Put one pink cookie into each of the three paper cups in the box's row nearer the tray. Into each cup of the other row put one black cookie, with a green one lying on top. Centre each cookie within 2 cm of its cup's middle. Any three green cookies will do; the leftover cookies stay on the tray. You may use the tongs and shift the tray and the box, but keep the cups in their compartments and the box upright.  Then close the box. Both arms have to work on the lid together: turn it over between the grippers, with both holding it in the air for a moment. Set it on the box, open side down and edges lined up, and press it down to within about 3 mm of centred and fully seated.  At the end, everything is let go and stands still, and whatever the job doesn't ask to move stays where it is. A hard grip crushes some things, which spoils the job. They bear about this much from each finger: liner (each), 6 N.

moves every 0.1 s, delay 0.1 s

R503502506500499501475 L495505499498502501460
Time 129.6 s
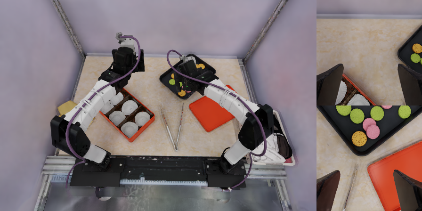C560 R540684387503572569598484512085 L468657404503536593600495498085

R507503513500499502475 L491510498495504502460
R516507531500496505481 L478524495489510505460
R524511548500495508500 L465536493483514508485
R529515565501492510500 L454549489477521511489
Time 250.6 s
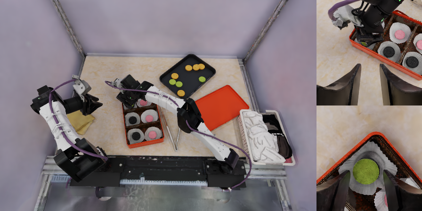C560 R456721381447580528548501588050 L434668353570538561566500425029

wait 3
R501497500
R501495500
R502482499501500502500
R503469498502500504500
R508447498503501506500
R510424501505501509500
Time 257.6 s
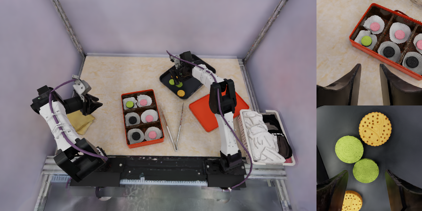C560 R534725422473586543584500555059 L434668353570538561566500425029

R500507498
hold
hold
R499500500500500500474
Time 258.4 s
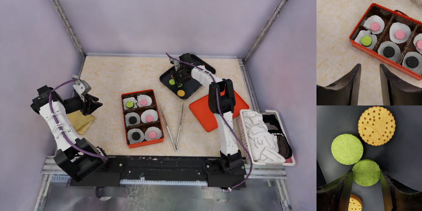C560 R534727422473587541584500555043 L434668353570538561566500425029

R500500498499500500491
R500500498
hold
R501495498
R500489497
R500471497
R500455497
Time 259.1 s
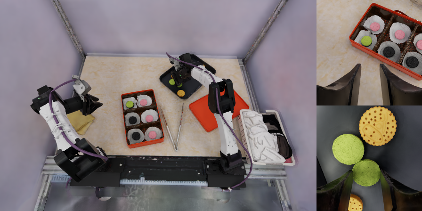C560 R534727421473588540583501555043 L434668353570538561566500425029

R492436493502498500490
R485425486503497500490
R471424469502494500490
R456421455503491501490
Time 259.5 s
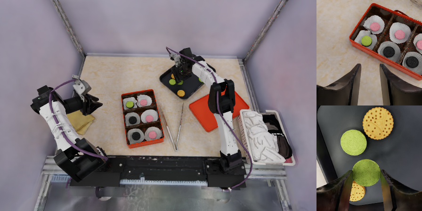C560 R533717419473589536583502556043 L434668353570538561566500425029

R443427443505488501490
R438433439507487501490
R438448438507487501490
R442466436505488500490
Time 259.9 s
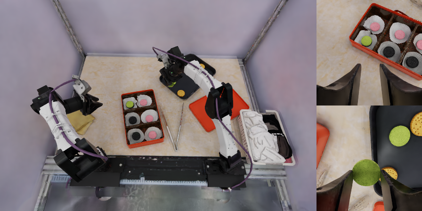C560 R512703401466589531573504568043 L434668353570538561566500425029

R444480436504489499490
R445484437505490500490
R442480439506490501490
R440474442508489503490
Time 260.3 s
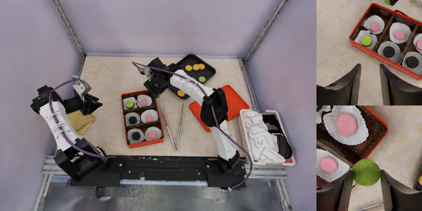C560 R493706379466591521562505579043 L434668353570538561566500425029

R438475447509490505490
R438482450508490505490
R446492460508492505490
R453505467507494504490
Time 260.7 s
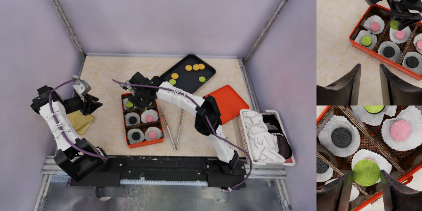C560 R476704362461590519551504586043 L434668353570538561566500425029

R469510480506497502490
R478506492506499503490
R485498501506501503490
R488492505507501504490
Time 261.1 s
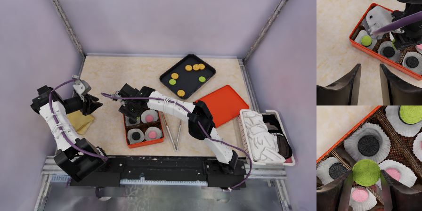C560 R468710352461591516545504589043 L434668353570538561566500425029

R489490505506501504490
R489489505506501504490
R490488505506501504490
R490487505506501504490
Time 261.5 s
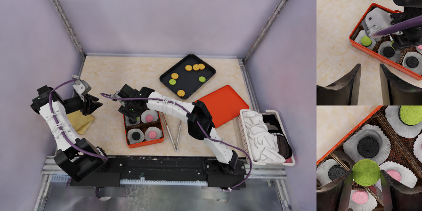C560 R468711352461591516546504589043 L434668353570538561566500425029

R490486505507500505490
R490485505507500505490
R490486504506500504490
R494488503504500503490
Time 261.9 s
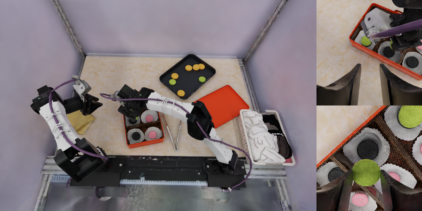C560 R466711353460590518546502589043 L434668353570538561566500425029

R497489502503500502490
R499490503502500502490
R500491502
R500491501
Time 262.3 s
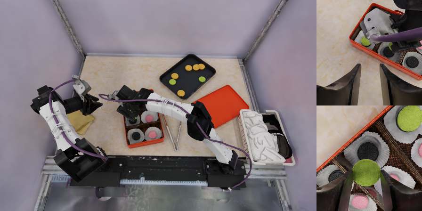C560 R465710353459589521546501589043 L434668353570538561566500425029

R500492501
R500492501
R500492500
R500492500
R500493500
R500497500
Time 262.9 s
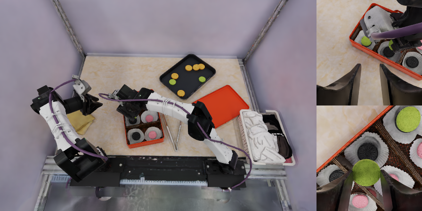C560 R465708354458588521546501589043 L434668353570538561566500425029

hold
R501504499
R502504499
R502504499
R502504499
R502504499
R502504500
R501510500
R500516501
R499525502
R498533502500500500490
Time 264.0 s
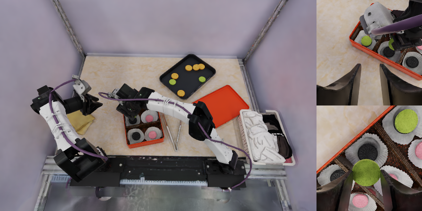C560 R464707354457588522546500589043 L434668353570538561566500425029

R498537502
R498533503
R496526504
R496526505
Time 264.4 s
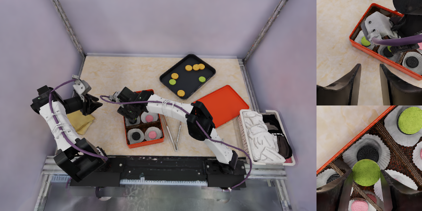C560 R464712354456587522546500589043 L434668353570538561566500425029

R499530503
R501531502
R502532502
R502534502499501497490
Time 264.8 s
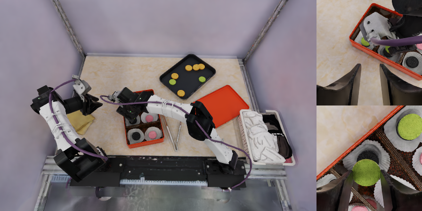C560 R462713355455586523546500589043 L434668353570538561566500425029

R503535501498501497490
R504535501498501496490
R503533501498501496490
R504531501498501496490
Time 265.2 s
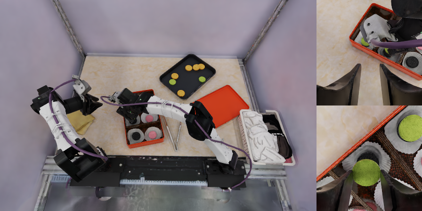C560 R462715355454585524546500589043 L434668353570538561566500425029

R504531501498501496490
R505532500498500496490
R505532500497501495490
R506532500497501495490
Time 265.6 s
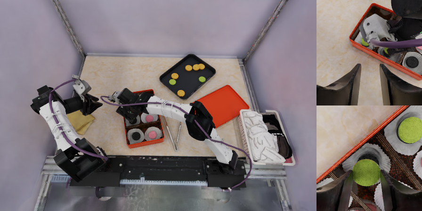C560 R462715355453585524546500589043 L434668353570538561566500425029

R505527500498501496490
R504518500498500497490
R502507500
R498498502
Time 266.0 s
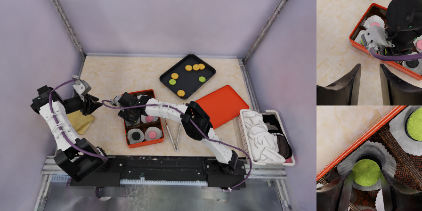C560 R463724354458588522546500589043 L434668353570538561566500425029

R498495502
R498495501
R498495501
R498495501
R498495501
R498495501
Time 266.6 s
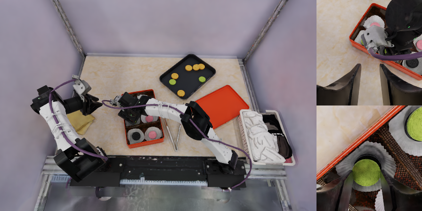C560 R463724354458588522546500589043 L434668353570538561566500425029

R498495501
R498496501
R498496500
R499497500
hold
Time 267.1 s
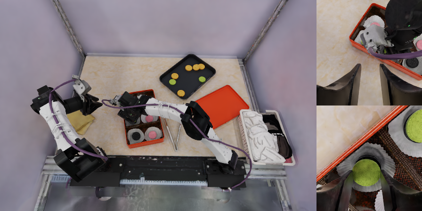C560 R463723355457587522546501589043 L434668353570538561566500425029

hold
hold
R501501499
R502501499
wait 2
R501501499500500499514
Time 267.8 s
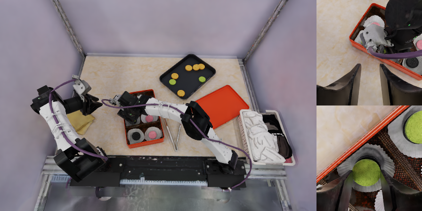C560 R463722355456587522546501589043 L434668353570538561566500425029

R501501499500500499507
R502501499500500499505
hold
hold
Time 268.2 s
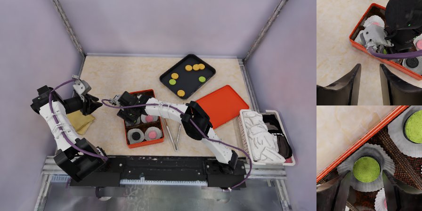C560 R463723355457587522546501589050 L434668353570538561566500425029

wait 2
R501499500
R501497500
R502483499
R503470499
R506449501501501501500
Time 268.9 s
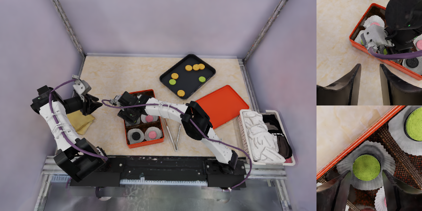C560 R464722354459589521546501589050 L434668353570538561566500425029

R509431505501502502500
R519427518501507503500
R529427530502510503500
R544446550501517502500
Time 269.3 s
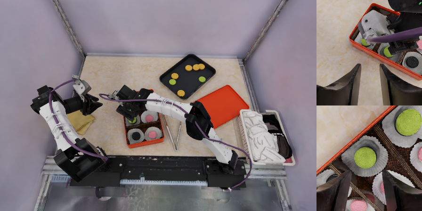C560 R465709356458588522547501588050 L434668353570538561566500425029

R554465563501521501500
R560484568500524500500
R561494567500525500500
R559498564501526501500
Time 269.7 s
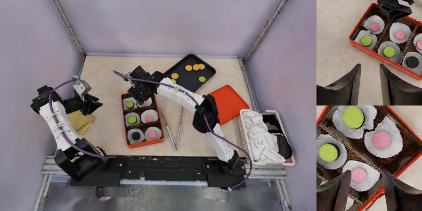C560 R481701376463588530564501577050 L434668353570538561566500425029

R557502562502526502500
R557507563502527502500
R555510565503527502500
R553516567503526502500
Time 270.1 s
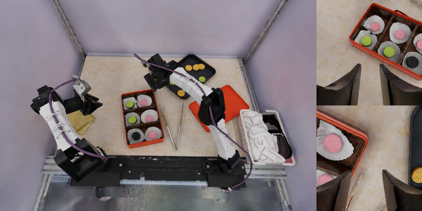C560 R501703396472588538581500558050 L434668353570538561566500425029

R550524569503524502500
R543536563502519501500
R538544555501515501500
R525539539501509501500
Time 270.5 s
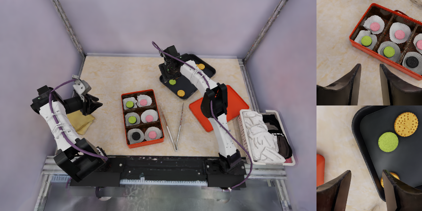C560 R519709416481588544592500538050 L434668353570538561566500425029

R513531529501505501500
R501517519503502502500
R495509515504500502500
R495505510503500502500
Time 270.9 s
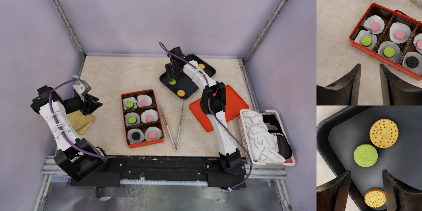C560 R526718423485589544595500532050 L434668353570538561566500425029

R496505508
R496506507
R495506507
R495506507
R495506506
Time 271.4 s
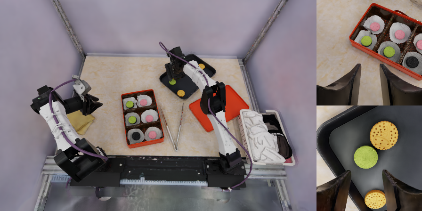C560 R525718424485588545595500532050 L434668353570538561566500425029

R496506505
R498504503
R499502502
hold
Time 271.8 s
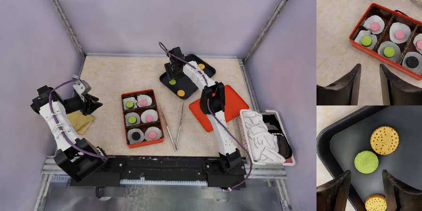C560 R525719425484587546595500532050 L434668353570538561566500425029

R500502499
R501502498
hold
hold
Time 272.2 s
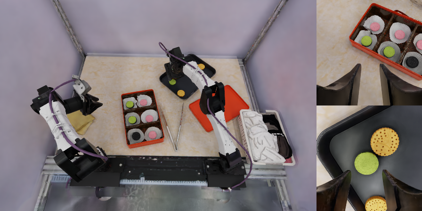C560 R525719426484587547595500532050 L434668353570538561566500425029

hold
R500504499499500500510
R500508500499500500510
R500513500499500500508
R500517500
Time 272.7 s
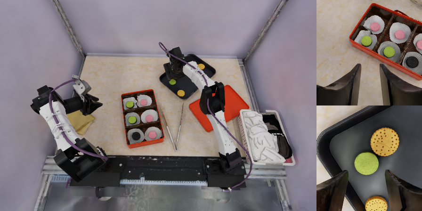C560 R525720426484587547595500532059 L434668353570538561566500425029

R500519500
R500518500
R499516500
R500515500
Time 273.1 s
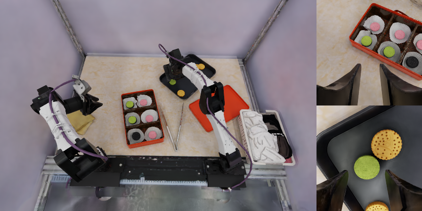C560 R524723426484587547595500532059 L434668353570538561566500425029

R500513499
R500512499
R501512498
R501511498
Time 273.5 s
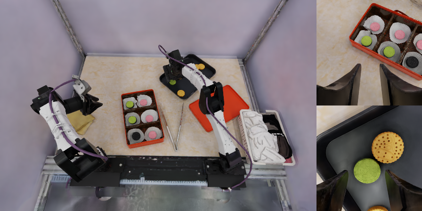C560 R524725427484587547595500532059 L434668353570538561566500425029

R501511497
R501509498
R501508498
R501507498
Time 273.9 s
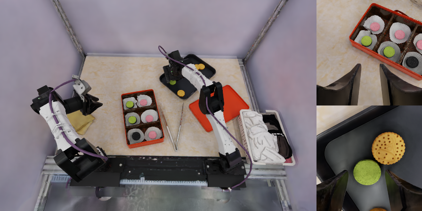C560 R524726427484587547595500532059 L434668353570538561566500425029

R501506498
R501505498
R501504498
R501503498
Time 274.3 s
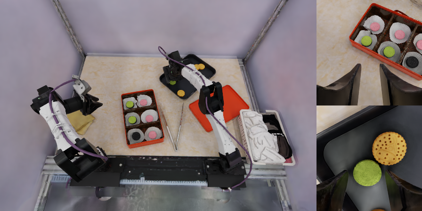C560 R524727426484587546595500532059 L434668353570538561566500425029

R501502499
hold
hold
hold
R501500499500500500474
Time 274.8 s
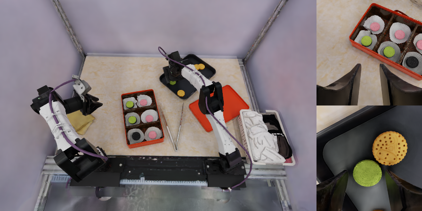C560 R524727426484587546595500532059 L434668353570538561566500425029

R501500499500500500474
R500500498499500500481
R499500496499500500491
R499500496499500500491
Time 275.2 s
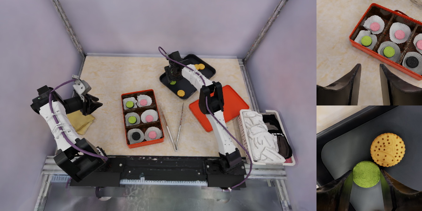C560 R524728427484587547595500532043 L434668353570538561566500425029

R499500496499500500491
R500500497
R500500497
R500494496
R499488496
R499471496502500501490
R500453496504500502490
R498434492506499502490
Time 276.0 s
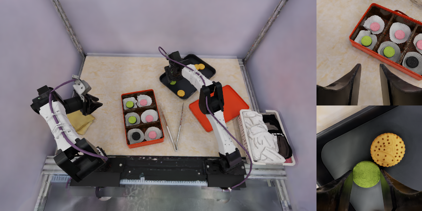C560 R524727427484587547595500532043 L434668353570538561566500425029

R496415488508499503490
R485407476509497504490
R475410462509495504490
R461430440506491503490
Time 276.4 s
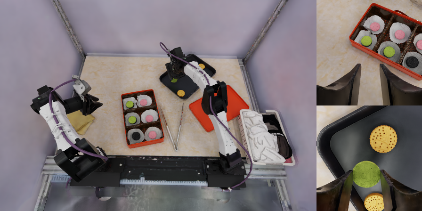C560 R524712422482585549594500534043 L434668353570538561566500425029

R452450425504489502490
R449466420503489501490
R450472424504490502490
R451472430506491503490
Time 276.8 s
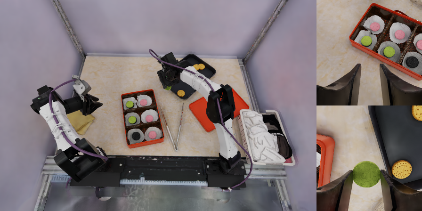C560 R512707399477588542589500546043 L434668353570538561566500425029

R453471432506492504490
R453470433507492504490
R452471431506493505490
R452473430506493505490
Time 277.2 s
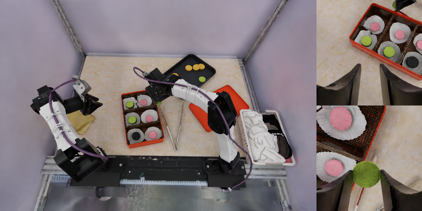C560 R498707374474589537581500558043 L434668353570538561566500425029

R453475429505493505490
R455480429504494504490
R456484430504494504490
R463491438503495504490
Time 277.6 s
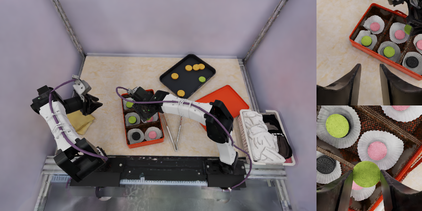C560 R483707350469589533573500569043 L434668353570538561566500425029

R468498446503497503490
R478502465502499502490
R484505479503501501490
R489504491503502501490
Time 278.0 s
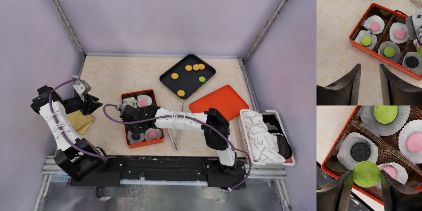C560 R474708332465589530567502575043 L434668353570538561566500425029

R491501496503503501490
R492496498503503502490
R493495498503502502490
R493494499503502502490
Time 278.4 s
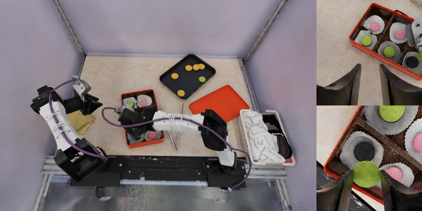C560 R473710331466589530567501574043 L434668353570538561566500425029

R494494499503502502490
R494494499503502502490
R494494499503501502490
R494494499503501502490
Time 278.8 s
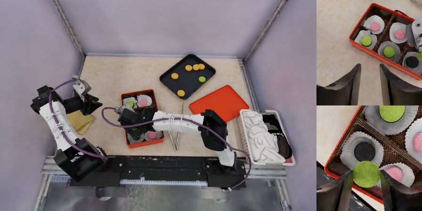C560 R473710330466589531568501573043 L434668353570538561566500425029

R495495500502501502490
R496495502
R497495503
R498496502
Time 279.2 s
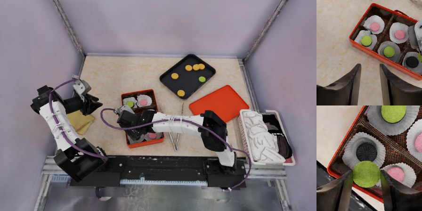C560 R472709330465588532568500573043 L434668353570538561566500425029

R498496502
R498496502
R498496502
R498497501
R499498501
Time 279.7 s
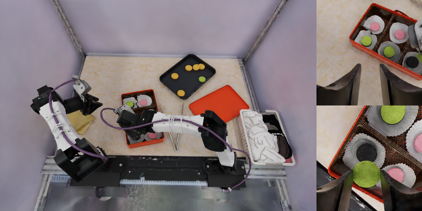C560 R471709330464587533568500573043 L434668353570538561566500425029

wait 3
R500506501
R499512502
R498521503
R499529503
